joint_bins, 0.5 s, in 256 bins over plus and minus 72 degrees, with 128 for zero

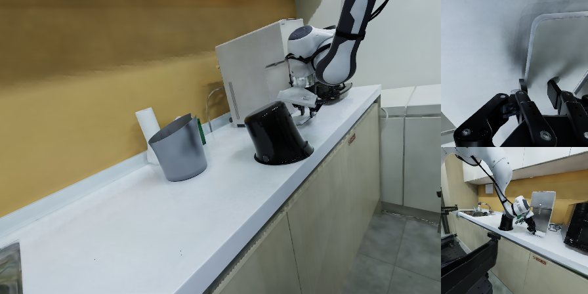R joints -31 31 -2 -111 -58 164 112, 599 -382 415, 24 -48 -84, 96 2 27, 32. Camera 190 458 656, 72 -61 -31, -69 -68 -25

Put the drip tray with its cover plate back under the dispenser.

129 131 129 132 130 126 127 0
